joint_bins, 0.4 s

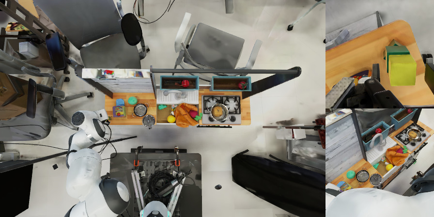R joints 39 55 -4 -93 3 148 55, 546 392 210, 1 0 -100, 36 93 0, 55. Camera 528 -16 1308, 10 0 -99, 4 -100 0

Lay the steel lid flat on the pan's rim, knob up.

113 110 128 98 129 141 102 114
